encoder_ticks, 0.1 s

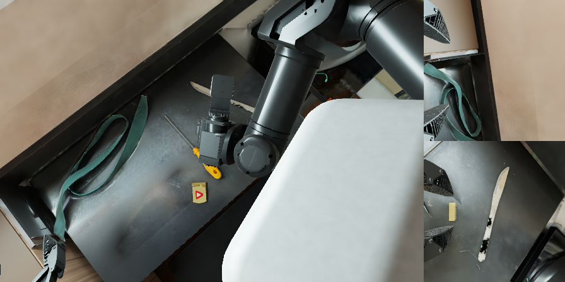R joints 103 -162 -50 -118 -150 -78 -71, 348 -127 31, 28 -32 -91, -76 -65 0, 48. L joints 19 10 29 -154 -14 75 -55, 373 350 223, 78 -18 -60, -23 -97 0, 92. Camera 166 58 877, 18 -16 -97, -66 -75 0
3216,207,1485,709,345,1162,1235,48,2268,2161,2380,300,1883,2900,1425,92

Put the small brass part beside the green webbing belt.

3245,211,1477,746,341,1181,1257,48,2268,2161,2380,300,1883,2900,1425,92
